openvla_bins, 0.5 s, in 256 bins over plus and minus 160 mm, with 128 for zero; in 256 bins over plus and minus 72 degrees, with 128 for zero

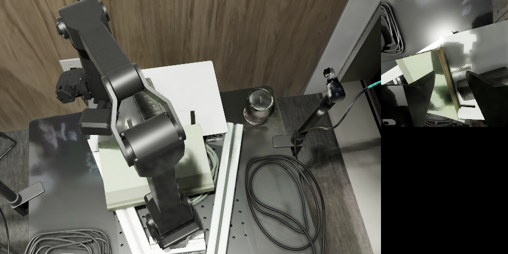R -158 -18 864, 2 64 77, 7 -77 64, 50. Camera 904, 0 -45 -89

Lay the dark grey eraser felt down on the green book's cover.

159 103 148 139 164 183 210
